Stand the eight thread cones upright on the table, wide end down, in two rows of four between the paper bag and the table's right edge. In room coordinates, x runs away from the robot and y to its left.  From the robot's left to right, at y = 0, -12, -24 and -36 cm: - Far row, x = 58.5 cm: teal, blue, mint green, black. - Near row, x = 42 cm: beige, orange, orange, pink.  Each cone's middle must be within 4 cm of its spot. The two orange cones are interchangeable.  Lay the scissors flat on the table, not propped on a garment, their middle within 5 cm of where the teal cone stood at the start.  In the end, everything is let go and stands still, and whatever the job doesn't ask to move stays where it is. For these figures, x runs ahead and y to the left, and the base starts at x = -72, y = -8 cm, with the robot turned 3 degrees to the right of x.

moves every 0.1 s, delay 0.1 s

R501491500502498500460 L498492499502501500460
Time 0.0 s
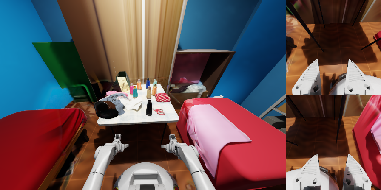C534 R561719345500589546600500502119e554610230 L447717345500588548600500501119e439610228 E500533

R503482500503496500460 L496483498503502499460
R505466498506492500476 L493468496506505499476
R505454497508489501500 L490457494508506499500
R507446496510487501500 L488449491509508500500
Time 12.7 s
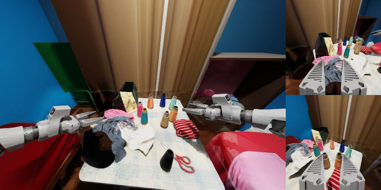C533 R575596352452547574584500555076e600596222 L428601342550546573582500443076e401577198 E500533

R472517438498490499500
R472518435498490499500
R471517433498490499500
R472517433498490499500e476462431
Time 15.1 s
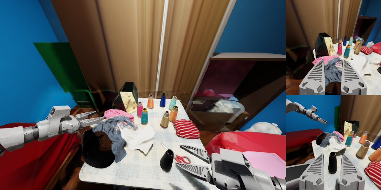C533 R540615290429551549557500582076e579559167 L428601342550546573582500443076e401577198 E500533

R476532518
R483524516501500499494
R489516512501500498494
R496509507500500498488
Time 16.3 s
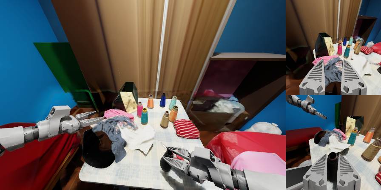C533 R530627296430552549557500582045e583566171 L428601342550546573582500443076e401577198 E500533

R501492500500500500494
R501483500500500500504
R499476498
R498477497
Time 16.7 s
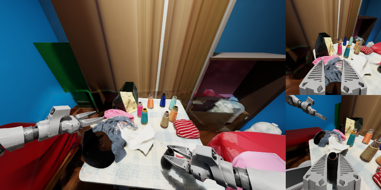C533 R531623297430552549557499582045e583566171 L428601342550546573582500443076e401577198 E500533

R498486497
R498495497
R499499498
R499498498
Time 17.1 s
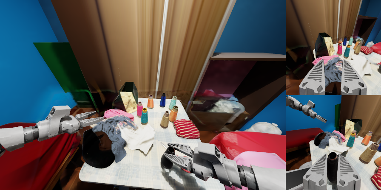C533 R531619297430552549557499582045e583565171 L428601342550546573582500443076e401577198 E500533

R499498498
R499498498
hold
hold
hold
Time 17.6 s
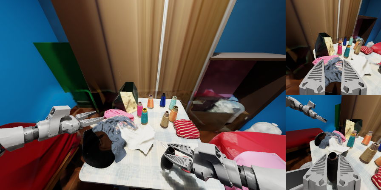C533 R530619296430551549557500582045e584565171 L428601342550546573582500443076e401577198 E500533

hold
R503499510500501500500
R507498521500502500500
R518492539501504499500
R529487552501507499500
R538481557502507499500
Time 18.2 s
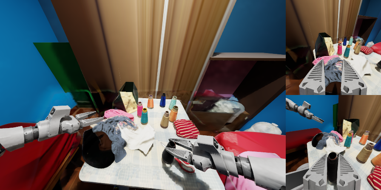C533 R535617306431552551560501580045e588573178 L428601342550546573582500443076e401577198 E500533

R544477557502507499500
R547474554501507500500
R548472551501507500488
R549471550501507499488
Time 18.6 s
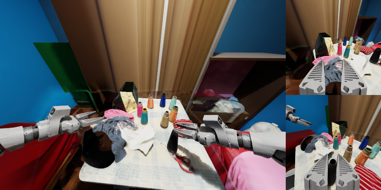C533 R552608326437552558568501573035e599585197 L428601342550546573582500443076e401577198 E500533

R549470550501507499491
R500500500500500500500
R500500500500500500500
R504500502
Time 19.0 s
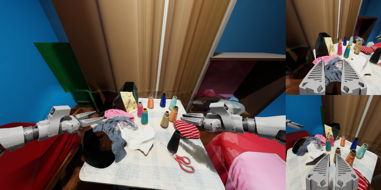C533 R562602336440552561572501570024e606588210 L428601342550546573582500443076e401577198 E500533

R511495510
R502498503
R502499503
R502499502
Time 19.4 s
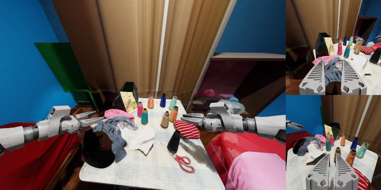C533 R564602337441552561572501569024e606588210 L428601342550546573582500443076e401577198 E500533

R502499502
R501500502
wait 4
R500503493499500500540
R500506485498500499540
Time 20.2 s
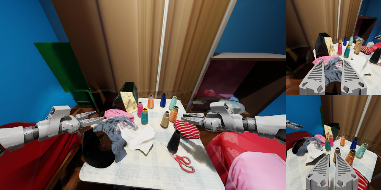C533 R564602337441552561573501569032e606588210 L428601342550546573582500443076e401577198 E500533

R499512469494499499536
R499517458491499500517
R499520452490499500509
R498520451490499500500
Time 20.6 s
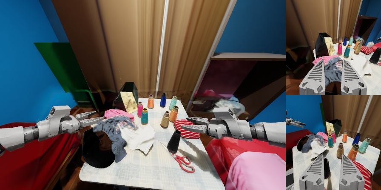C533 R564606326441557557572506569075e604585203 L428601342550546573582500443076e401577198 E500533

R499516462492500500500
R500512473495500500500
R500506486e500487486
R500502494e503490493
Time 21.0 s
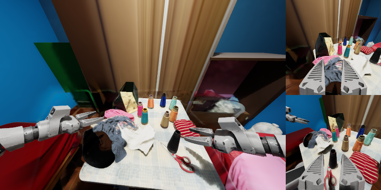C533 R564611313440562551572513568076e601580193 L428601342550546573582500443076e401577198 E500533

R500501498
hold
hold
hold
hold
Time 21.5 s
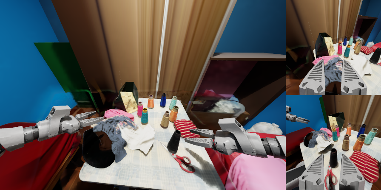C533 R564612312440562551572513569076e602578192 L428601342550546573582500443076e401577198 E500533

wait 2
R494507506
R488515511
R478527521
R472535528
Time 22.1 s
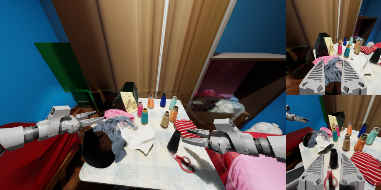C533 R560616315440562551572513568076e602580193 L428601342550546573582500443076e401577198 E500533

R476529525500500499494
R484520520500500499494
R493510511500500500488
R499503505500500500488
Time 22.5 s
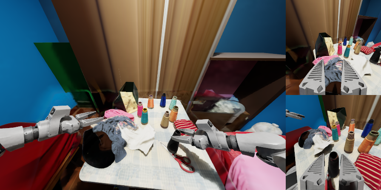C533 R551627323440562550572514568068e602585200 L428601342550546573582500443076e401577198 E500533

R500501502500500499488
R499500501500499499488
R499500500500499500488
R498500500500500500488
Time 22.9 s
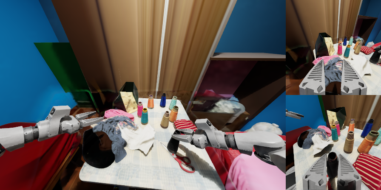C533 R552627324440563550572513568047e603585201 L428601342550546573582500443076e401577198 E500533

R499501500500500500488
R499501500500500500494
R500500500500500500494
R500495500501500500494
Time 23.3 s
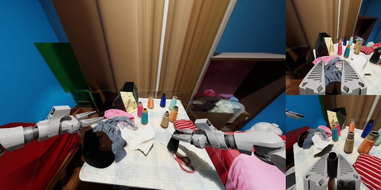C533 R551627324440562551572513568044e602585201 L428601342550546573582500443076e401577198 E500533

R500489500502500499504
R501482500506500497500
R500481500509500496500
R500486500509500496500
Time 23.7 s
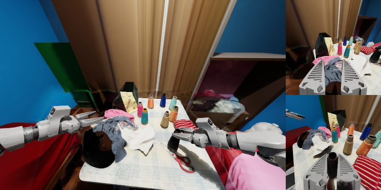C533 R551622324442561554572508569044e601585199 L428601342550546573582500443076e401577198 E500533

R501490500507500497500
R502494500504500498500
R502497500
R502499500
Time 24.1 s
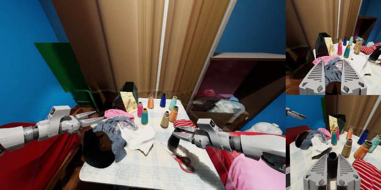C533 R551619324443559558572500570044e599583194 L428601342550546573582500443076e401577198 E500533

R502499501
R502498501
hold
hold
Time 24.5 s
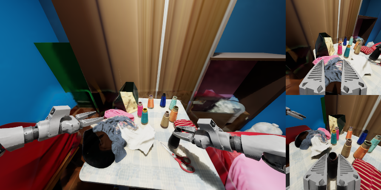C533 R551619325444559558572499570044e599583194 L428601342550546573582500443076e401577198 E500533

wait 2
R502492507500501501500
R504485514499502501500
R514472526500505500500
R523461535501506499500
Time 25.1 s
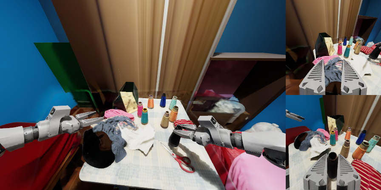C533 R553615328445559559574501568044e601585199 L428601342550546573582500443076e401577198 E500533

R534458538501507500500
R543459538501508500500
R547464541501509500500
R546468543500509500500e529486548
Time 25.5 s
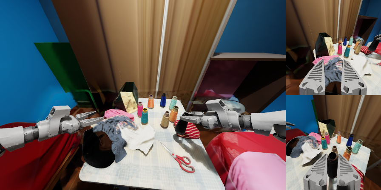C533 R568601342452559565581500559044e609588219 L428601342550546573582500443076e401577198 E500533

R543472551501509500500e528480549
R540477557501509499500
R532480560500508500500
R530478563500508500500e517475554
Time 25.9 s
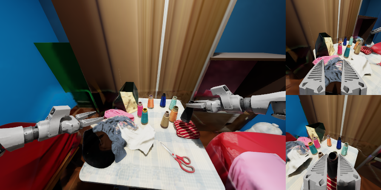C533 R583592362460559570587500549044e618583238 L428601342550546573582500443076e401577198 E500533

R527476566501508499500e515471551
R527476568502509499500
R524473568502509499500
R523470569502509500500e505467550
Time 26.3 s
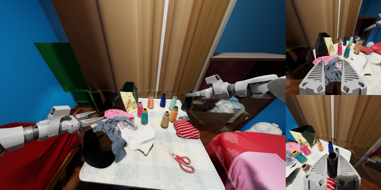C533 R593588387469560573592501539044e622574259 L428601342550546573582500443076e401577198 E500533

R522468570503509500500e501466549
R525468572504511499500
R517474573504511500500
R511481573503510501500e474483556
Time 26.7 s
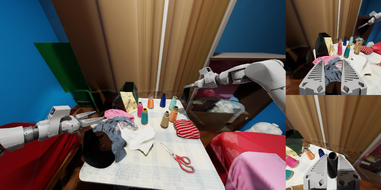C533 R600584413479561577597500526044e619565278 L428601342550546573582500443076e401577198 E500533

R503498569502509501500e471488549
R502505568503509500500
R495526559502507501500
R490539551502506501500
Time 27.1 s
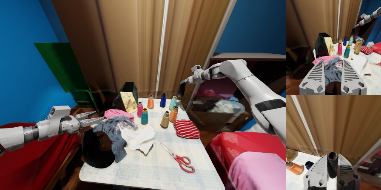C533 R602589439490560580599499514044e607563296 L428601342550546573582500443076e401577198 E500533

R490553538501504501500
R490560529500503501500
R493556518
R493549511
